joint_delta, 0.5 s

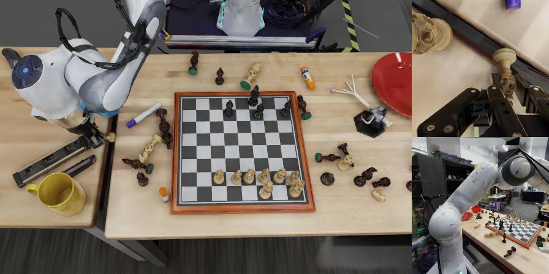R joints -29 43 -16 -79 15 113 9, 532 -446 17, -8 13 -99, 85 53 0, 21. Camera 947 -159 844, -45 1 -89, 2 100 1

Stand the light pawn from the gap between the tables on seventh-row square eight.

R591369486356456614579479
